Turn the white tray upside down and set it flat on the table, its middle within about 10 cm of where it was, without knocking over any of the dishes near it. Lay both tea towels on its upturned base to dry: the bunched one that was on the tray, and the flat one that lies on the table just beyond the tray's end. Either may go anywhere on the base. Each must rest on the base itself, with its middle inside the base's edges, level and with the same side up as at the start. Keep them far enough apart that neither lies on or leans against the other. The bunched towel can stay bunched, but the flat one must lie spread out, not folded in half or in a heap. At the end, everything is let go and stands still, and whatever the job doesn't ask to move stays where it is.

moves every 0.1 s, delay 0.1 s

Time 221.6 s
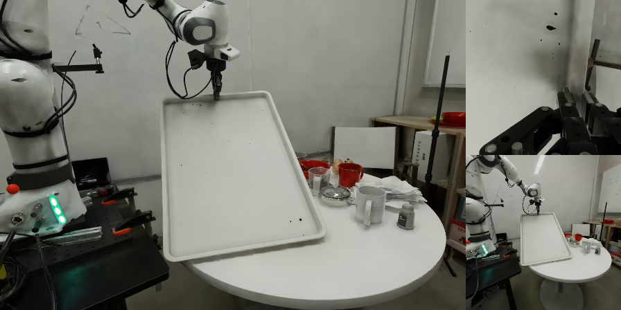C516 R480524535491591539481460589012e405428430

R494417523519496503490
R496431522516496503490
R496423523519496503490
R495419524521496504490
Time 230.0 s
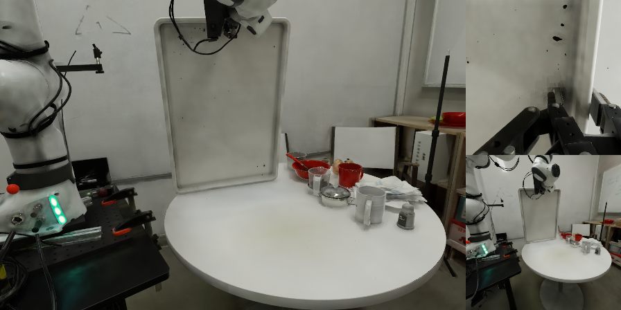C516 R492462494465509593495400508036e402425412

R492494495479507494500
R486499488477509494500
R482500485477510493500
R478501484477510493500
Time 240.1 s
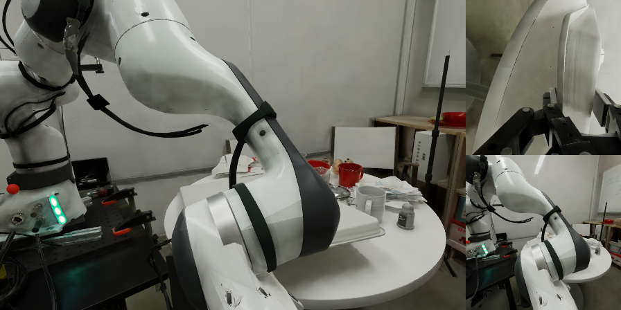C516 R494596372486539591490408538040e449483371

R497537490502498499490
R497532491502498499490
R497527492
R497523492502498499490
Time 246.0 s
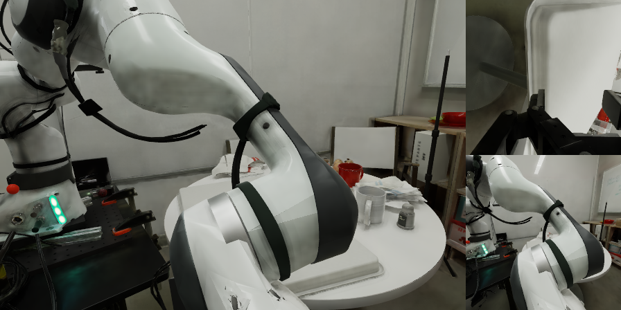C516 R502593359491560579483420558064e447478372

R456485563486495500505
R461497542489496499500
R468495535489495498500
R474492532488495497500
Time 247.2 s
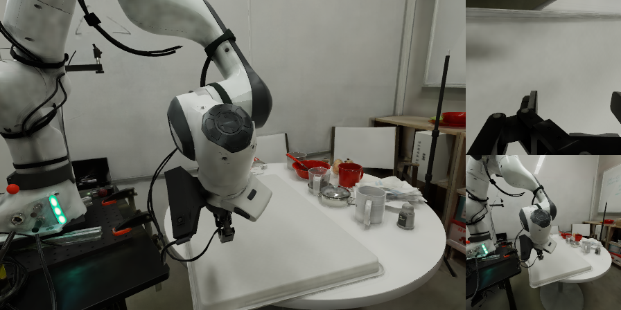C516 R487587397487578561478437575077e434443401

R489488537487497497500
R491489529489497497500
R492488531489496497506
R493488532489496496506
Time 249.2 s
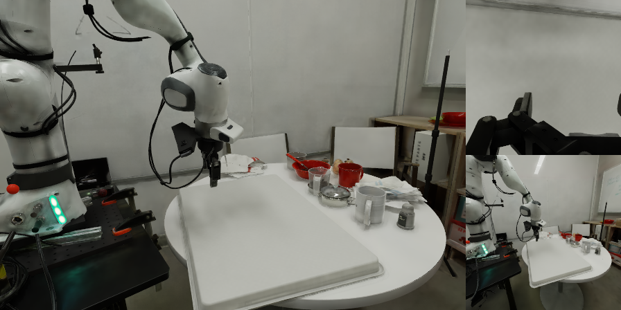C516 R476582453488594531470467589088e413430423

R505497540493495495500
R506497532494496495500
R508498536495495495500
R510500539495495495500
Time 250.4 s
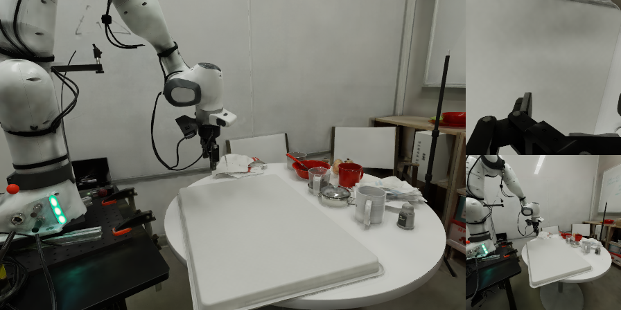C516 R473582485490598520464478591088e412433435

R511506549495495495500
R512505540496495495500
R511506542496495495500
R512506543496495495500
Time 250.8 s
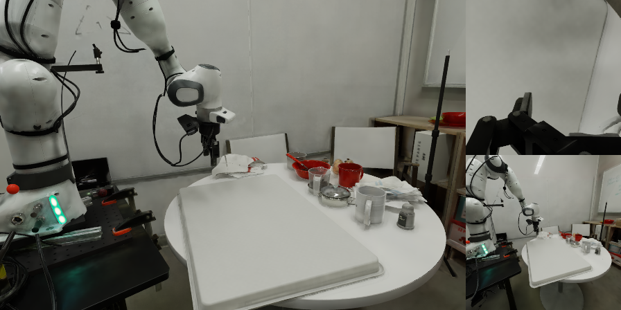C516 R473583497492598517462481591088e413435441

R512506548495495495500
R512505539496495496500
R510506540495495496500
R510506542495495497500
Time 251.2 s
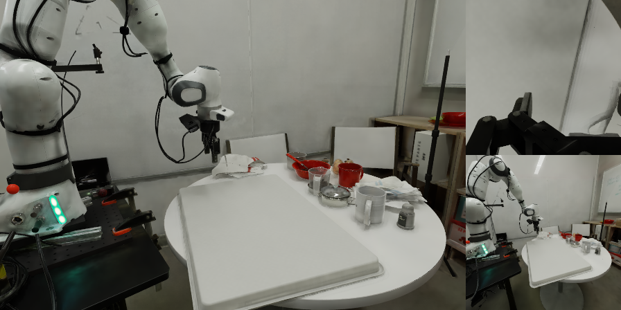C516 R473584508494599514460485590088e413439447

R510506548494495497500
R510505539495495497500
R510506541495495496500
R510506542495495496500
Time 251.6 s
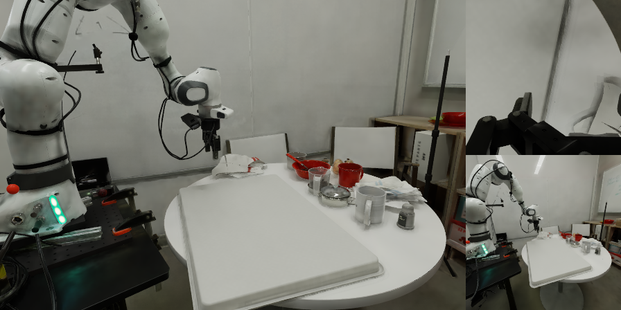C516 R472585520495599511458488590088e413442453

R509506548494495496500
R509505539495495497500
R509506541495495496500
R510506541495495496500
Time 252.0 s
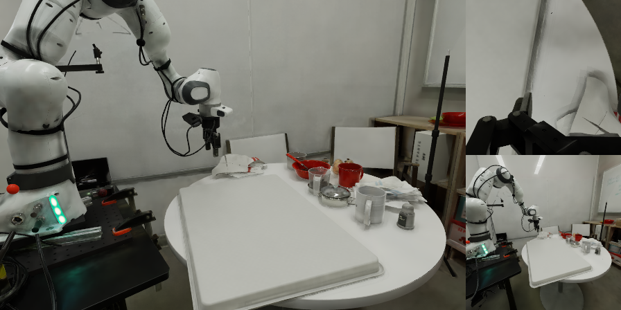C516 R472585531495600508457491590088e413447459

R510506542494495496500
R510505537495495496500
R510505533495495496500
R510505528496495496500
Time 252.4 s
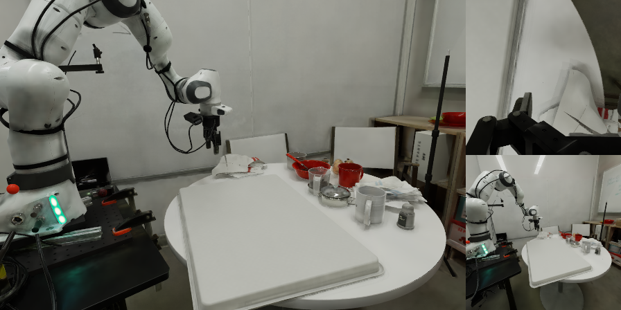C516 R472586541496600505455494589088e413452464

R510505524496495496500
R510504521496496496500
R509504519496496496500
R509503516497496496500
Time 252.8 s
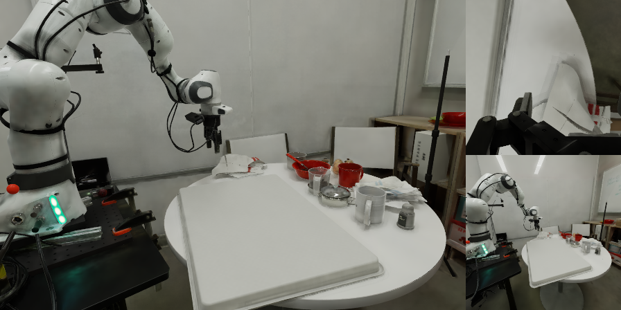C516 R472587546497600503454496589088e413455467

R508502515497496496500
R508502514497496497500
R507502514496496497500
R507502513496496496500
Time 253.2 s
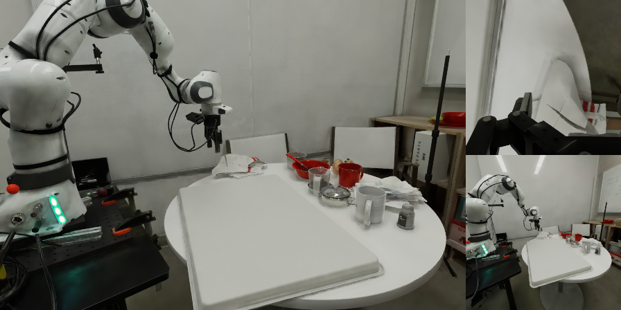C516 R472587548497600503454496589088e413457468

R507502510497496496500
R507502508497496496500
R507502505497496497500
R508501504497496497500
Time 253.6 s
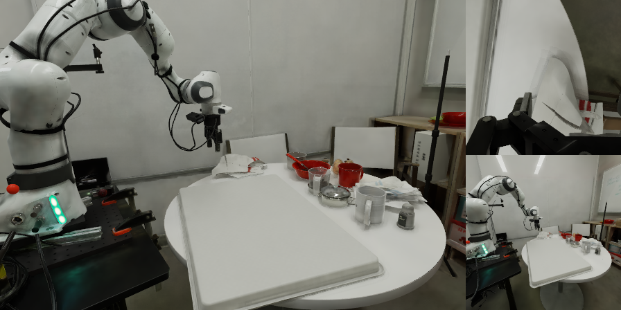C516 R472587550497600502453497588088e413458469

R508501504498497497500
R506501504498497497500
R503502503499498498500
R501501502
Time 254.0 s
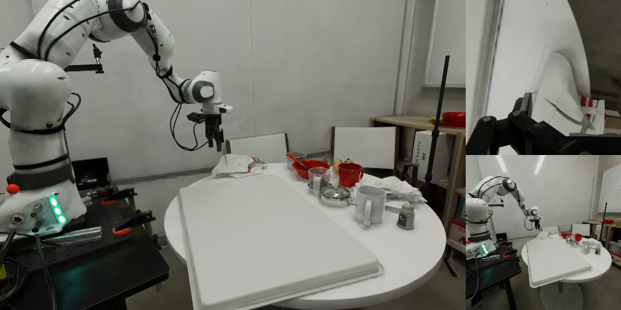C516 R474587551500600500451500587088e413459470

hold
hold
hold
hold
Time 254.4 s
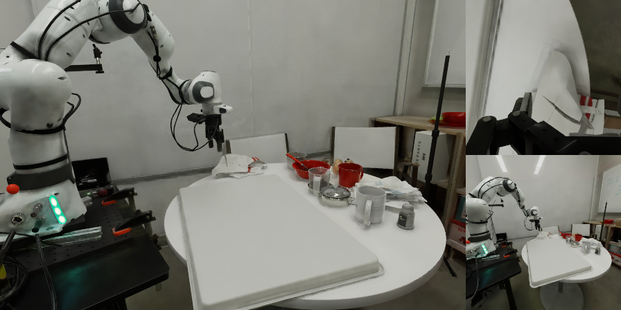C516 R474588551500600500450500587088e413461471

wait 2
R503508500
R508517501
R514531502
R519542504
R519540505501501500500
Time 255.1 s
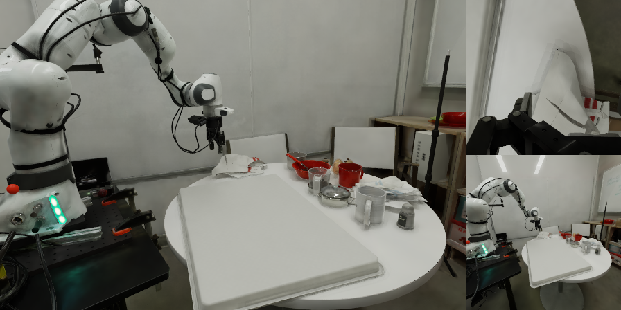C516 R476593550500600498451502587088e415464472

R517542508
R514540510
R510533511503500500500
R507530510504499500500
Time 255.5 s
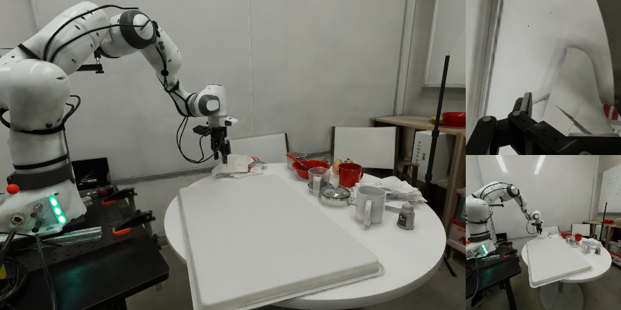C516 R480604550500600496452504588088e418472475

R505526510504500500500
R503523509504500501500
R503519509504500501500
R502517509504500501500
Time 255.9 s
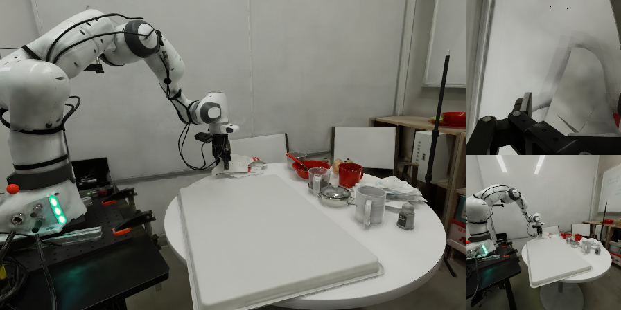C516 R480611550501600496452504587088e419478477

R502515508504500501500
R502514508504500501500
R502513507504500501500
R502513507504500501500
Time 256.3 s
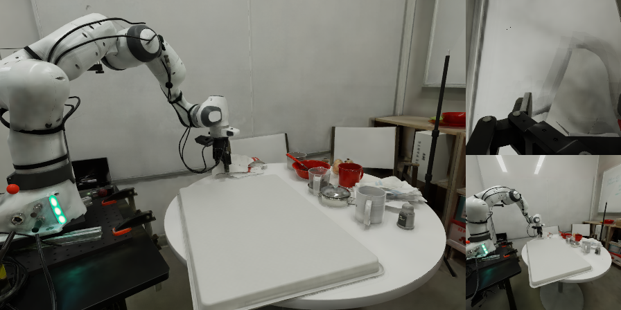C516 R480614551501600496452504587088e420480477

R501511507504500501500
R501509507504500501460
R501506507504500501460
R501505507504500501460
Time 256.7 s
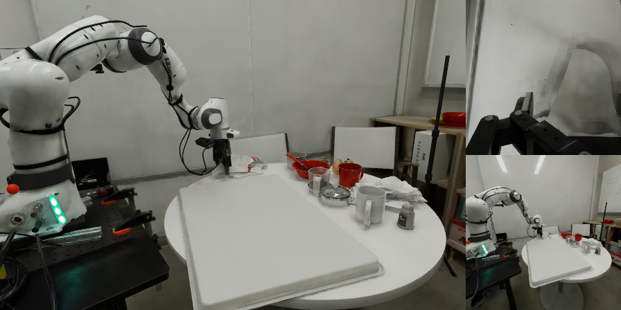C516 R480616551500600496451504587076e420482478

R501504506504500501460
R501504506504500501460
R501504504504500501460
R500505502503500501460
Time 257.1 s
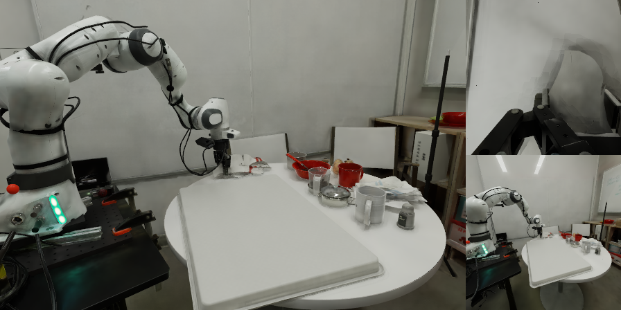C516 R481616552500600498452502588055e421482477

R499504501502499500460
R499504500501499500460
R498504499
R498504499
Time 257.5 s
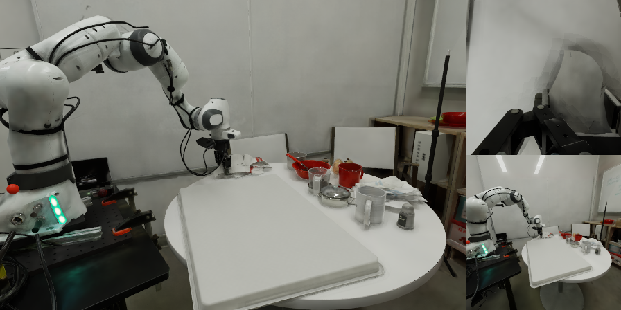C516 R481616553500600500452500588055e422482477

R498504499
R498504499
R498504499
R498504499
R498504499
R498504499
R498504499
R498504499
R498504499
R498504499
R498504499
R498504499
R498504499
R499491496
R501479493
R503457488
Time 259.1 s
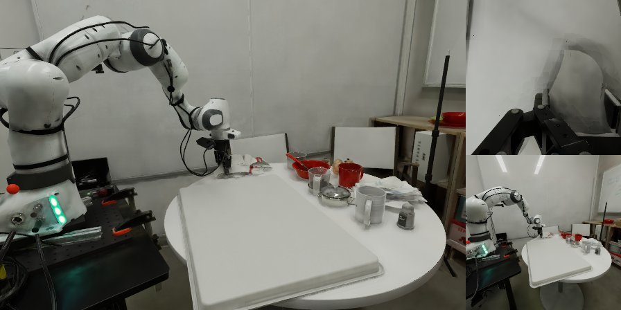C516 R482616553500600500452500588054e422481476

R505436482
R504418476
R499432475497499502490
R496429471496499502490
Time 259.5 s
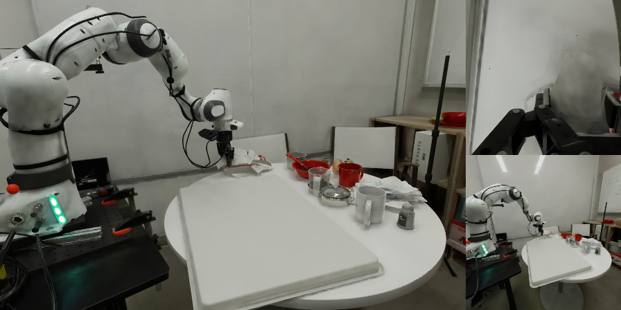C516 R486600552501600503452498588053e422473473

R496428467496498501490
R499422464497497501490
R504419456498493500490
R501438460498493500490
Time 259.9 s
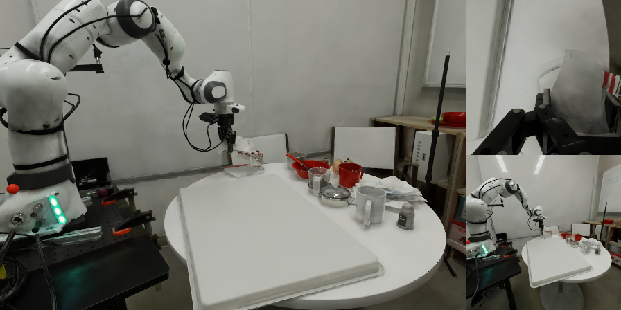C516 R489585549501600504451497587052e420462468

R503440455498490499490
R505448449499485499490
R510450444501479498490
R512456441502476497490
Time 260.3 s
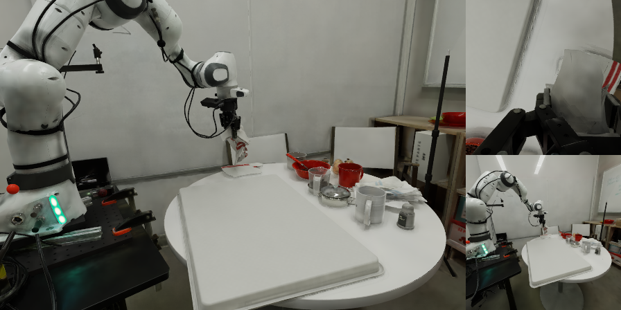C516 R494569540502600506442497582052e419451459

R512462442504475497490
R504473456503481497490
R502480460504481497490
R502484462505479497490
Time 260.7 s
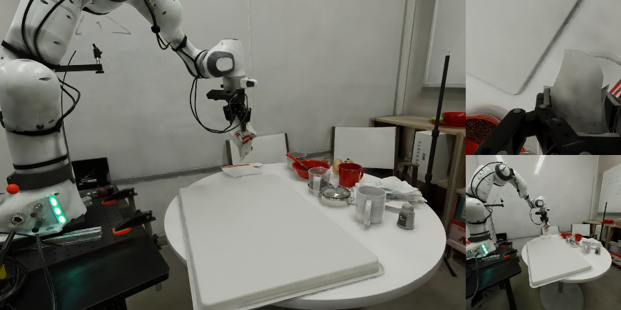C516 R502560525504599510425496566052e420443449

R506486460506476497490
R509486456507475497490
R511486455507474496490
R510486456508474496490
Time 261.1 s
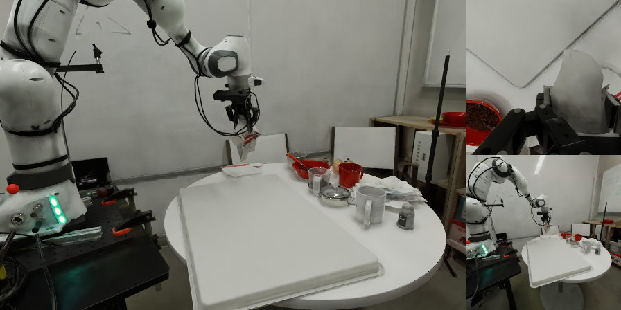C516 R509559514504599517411496545052e421441442

R509487455507474496490
R508488455507474496490
R502489467505482497490
R499492466505484498490
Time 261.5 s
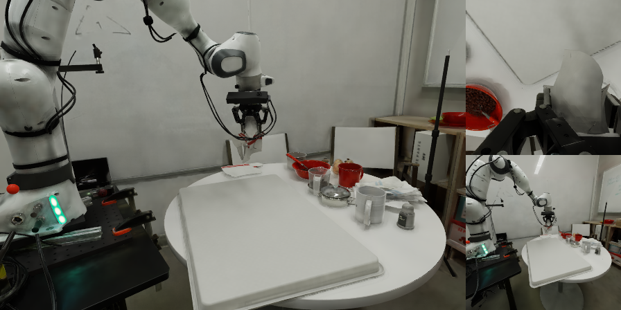C516 R514558503503597523403497524052e423439435

R496494464504484498490
R496495460504483498490
R493497454503486498490
R489499452502489499490
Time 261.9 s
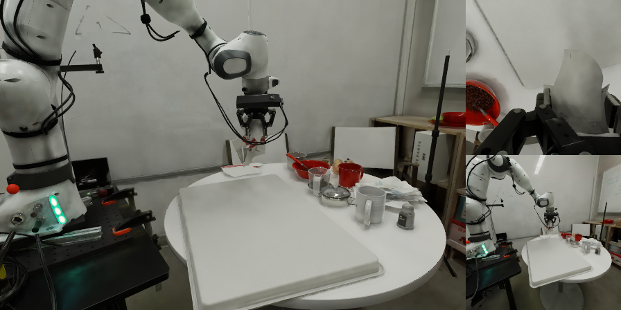C516 R518560491501596528400499506052e425438430

R485501451501491499490
R484498464501494500490
R482499465500496500490
R480500464
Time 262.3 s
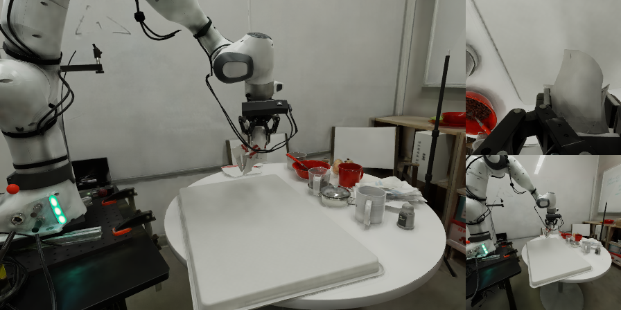C516 R518563478499596528400499500051e426437426

R479503459499498499490
R481500465
R481501463499500499490
R481502461498500499490
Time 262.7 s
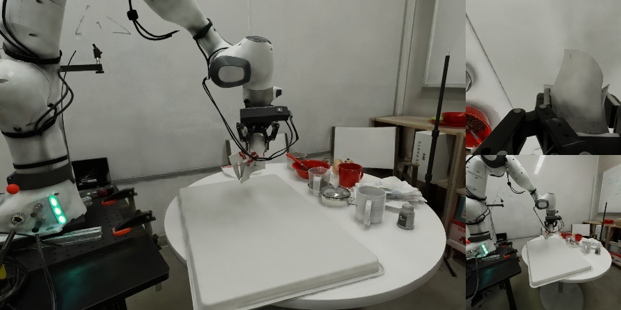C516 R516567468499596526400499498051e425436423

R480503456
R482501463
R483501461498500499490
R483502460
